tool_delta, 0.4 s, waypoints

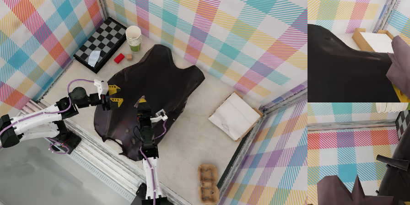R -52 1011 308, -15 7 99, -1 100 -7, 49. L -158 1003 343, 96 15 24, 28 -33 -90, 59. Camera 1293, 0 96 29, 100 0 0

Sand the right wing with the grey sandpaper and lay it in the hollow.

R492492501508495497458 L484575498490516539501
